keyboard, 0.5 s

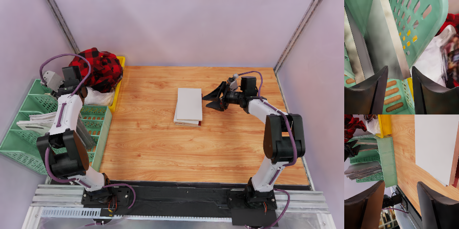R 157 788 568, -82 38 43, 38 92 -10, 49. L -466 740 560, -73 54 42, 36 -22 91, 31. Camera 939, -1 85 53, 100 1 0

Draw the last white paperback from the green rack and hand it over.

R> z7 L> r1 x31
